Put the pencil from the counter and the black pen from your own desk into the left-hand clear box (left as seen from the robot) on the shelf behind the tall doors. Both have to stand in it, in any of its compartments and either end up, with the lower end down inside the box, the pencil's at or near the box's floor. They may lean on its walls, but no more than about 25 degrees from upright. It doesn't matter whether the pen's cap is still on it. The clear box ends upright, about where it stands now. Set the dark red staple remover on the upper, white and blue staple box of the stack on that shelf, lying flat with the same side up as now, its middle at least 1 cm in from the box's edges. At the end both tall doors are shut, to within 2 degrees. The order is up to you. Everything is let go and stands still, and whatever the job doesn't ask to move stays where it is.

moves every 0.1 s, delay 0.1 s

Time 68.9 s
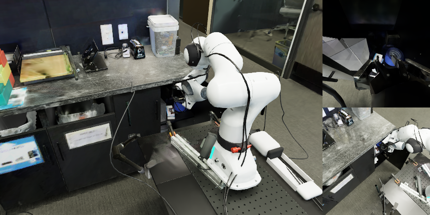C535 R532732613462556573588498547051e553600504

R550427396485506491500
R552424405489505493500
R551416424494504494500
R555412439497503495500
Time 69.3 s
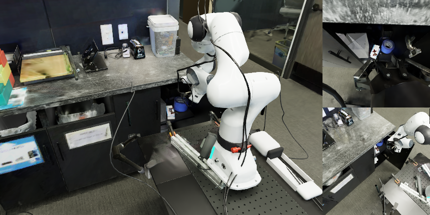C535 R545714591472569566591497542051e556571497

R559413447498502496500
R566421452498502497500
R571429454497503499500
R577443457496503500500
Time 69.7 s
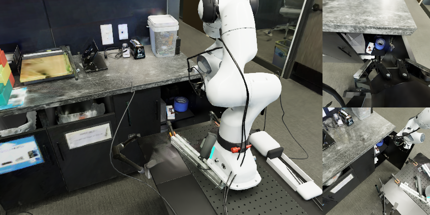C535 R563693580477573565591493540051e564551485

R579454460495504500500
R581469463494504501500
R581480466493504501500
R575494471493505502500
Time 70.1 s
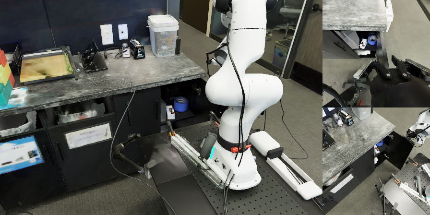C535 R589681572481577561593493537051e574541475

R569504475493505503500
R549513481493504504500
R534520485494504505500
R514533490495503505500
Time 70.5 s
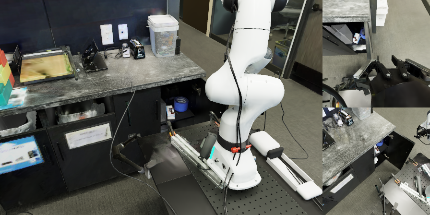C535 R612681565484581557594495533051e581540473

R501543495497501504500
R495545498498500503500
R495542500
R496528502
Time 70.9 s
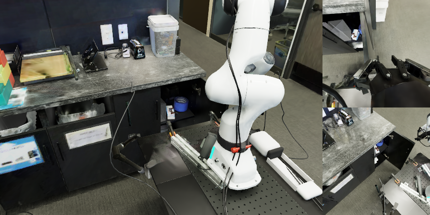C535 R614691563483583553595499531051e583545478

R497515503
R497504504503500501500
R497499504504500501500
R497497503503500501500
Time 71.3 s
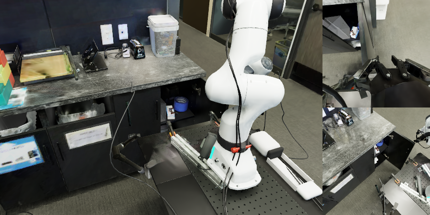C535 R614697563483584552595500531051e583549483

R496498501503500501500e495499500
R497498500
R499499499
R499500497
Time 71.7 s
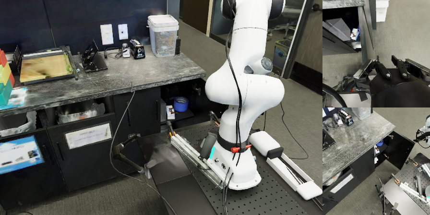C535 R613697564482582554595500531051e583549483

R499501496
R499501496
R499500497
hold
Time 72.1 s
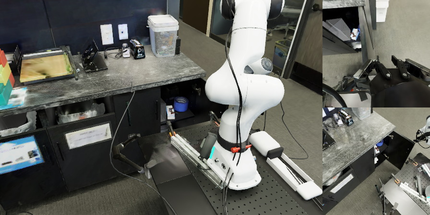C535 R613697563482582554595500531051e582549483

hold
hold
hold
R484499491500500501460
R468499483500500501460
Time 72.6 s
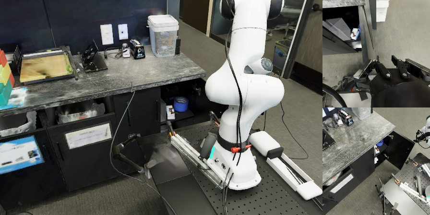C535 R613697563482582554595500531049e582549483

R448499473501499501460
R500500500500500500463
R500500500500500500473
R498501499500500500484
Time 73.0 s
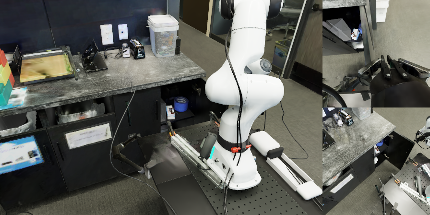C535 R611697562483582555595500531012e581549483

R498500500500500500494
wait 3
R493495499
R487491498
R484491495
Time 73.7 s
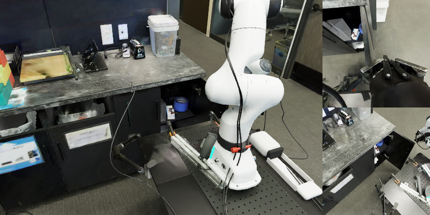C535 R611697562482582555595500530001e581548483

R482491492
R483491489
R484493487
R485493487499499499500
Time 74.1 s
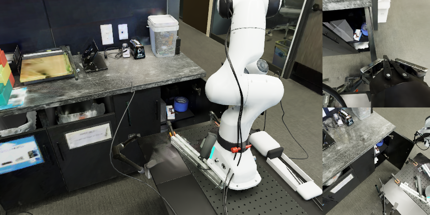C535 R606697561481581555595501531001e579547482

R485494487
R485494488
R484495488
R477495485500499499500
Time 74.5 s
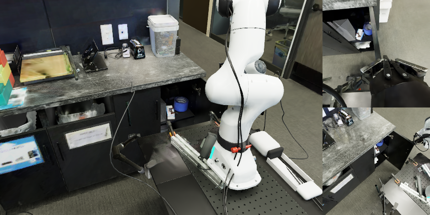C535 R601696558481581555595501532001e578546480

R471496483500498499500
R462497480500497499500
R456497479500496499500
R444498479501495499500
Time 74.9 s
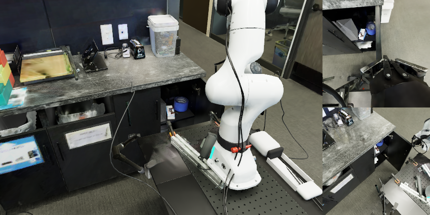C535 R594697555480581556594501533001e575544479

R435499479501495500500
R428501483501494500500
R425502487501493501500
R425503493501493501500
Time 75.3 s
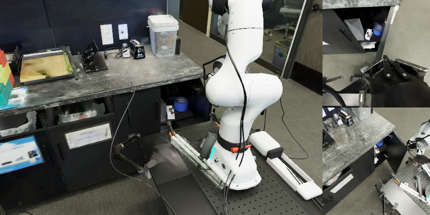C535 R576698551478580556593500537001e569543478

R426504499501494501500
R428504507501494500500
R429506513501494500500
R431508522501494500500
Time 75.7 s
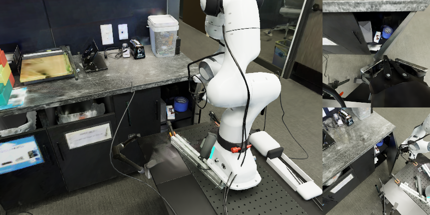C535 R553698550473578557591500542001e561543477

R433511528500495500500
R436513535500495499500e463526517
R438514540499495499500e462530518
R441515545499495499500
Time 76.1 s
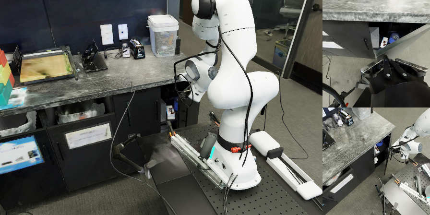C535 R533698558468575558588500548001e553547479

R444515550499496499500
R452515553499497499500
R458516554498497499500
R467516548498498499500
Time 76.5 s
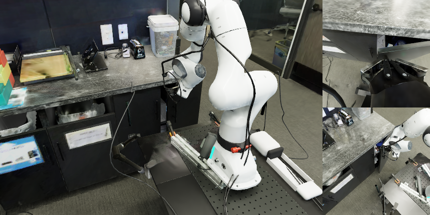C535 R517699571465573558585500552001e545554483

R475516542497498499500e487536521
R482515536
R486513531497499499500
R490511522
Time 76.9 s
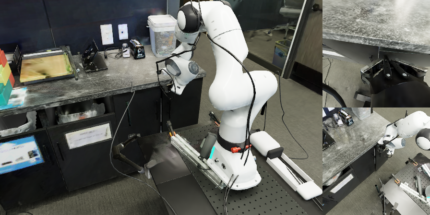C535 R509700582463573557584500555001e542561488

R494509515
R499509509
R501507505
R502507504
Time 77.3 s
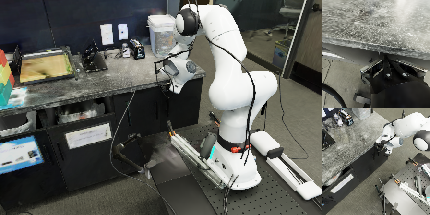C535 R507701586462573557583500555001e541565490

R502506504
R501505503
R500504503
R500502503
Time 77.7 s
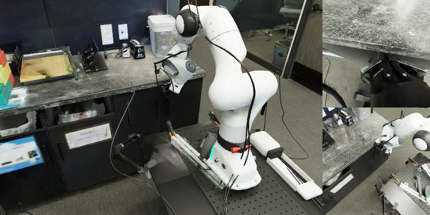C535 R507703586464575556584500555001e541566490

R500500503
R499499503
R499498503
R499497503
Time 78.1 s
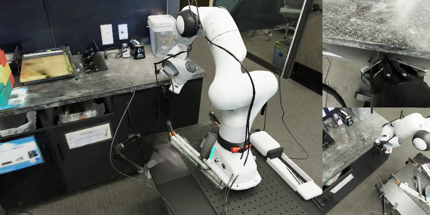C535 R508704586464575555584500555001e541566491

R499497503
R499497502
R499497502
R499497502
R499497502
R504483495501500501540
R509468487501500501540
R514454479501500501540
R519442472501500501540
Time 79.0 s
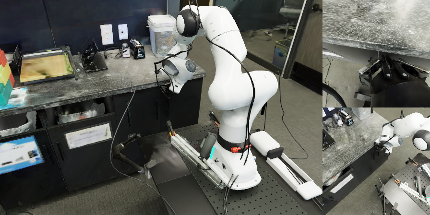C535 R508702586464575555584500554018e542565490

R519445468501499500540
R518454464500499500540
R500500500500500500540
R500500500500500500538
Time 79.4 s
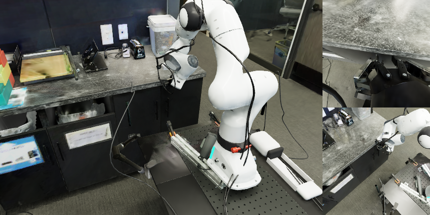C535 R511694584465575556585500553057e544559487

R498504503500500500528
R499503503501500500518
R500502503501500500509
hold
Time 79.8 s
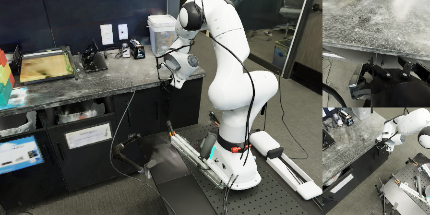C535 R510694585465575556585500553090e544559487

hold
R503503494
R505505487
R510504473
R515504458
R519502444
R520496436
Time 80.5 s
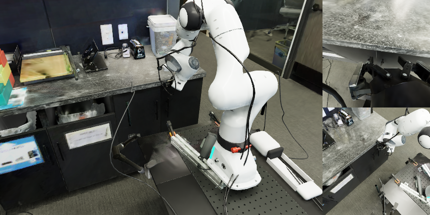C535 R512696582465574557585500553089e544558486

R516491447
R512488460
R508488472
R507491479
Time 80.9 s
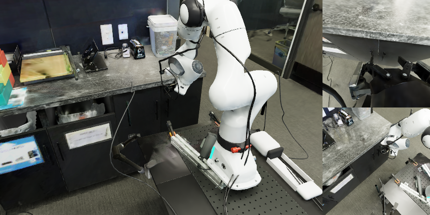C535 R515696572464575556585500553089e544554483

R506494481
R506497481
R506499482
R505500484
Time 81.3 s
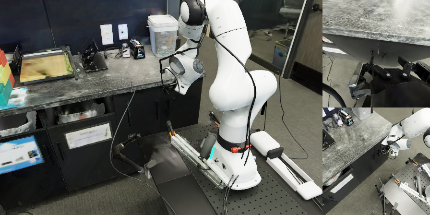C535 R515694570464574557585500553089e544551481

R504501489
R503502494
R502502499
R501502501
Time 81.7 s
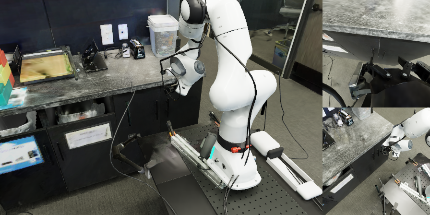C535 R516694567465574557585500553089e544550479

R500502502
R499502502
R499502502
R499502502
R499502502
R499502502
R499502502
R499502502
R499502502
R500502501
R500503501
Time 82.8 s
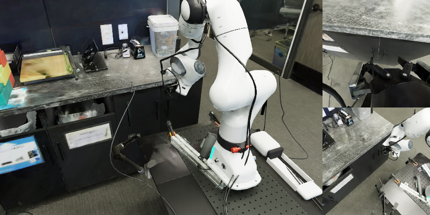C535 R516694567465574557585500553089e544549479

R500503500
R500503500
R500502500
hold
hold
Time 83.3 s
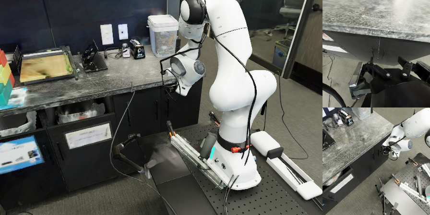C535 R516694567465574557585499553089e544550479

hold
hold
hold
hold
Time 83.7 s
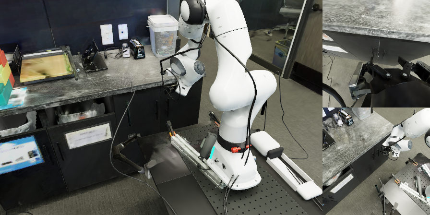C535 R516694567465574557585499553089e544550479

done
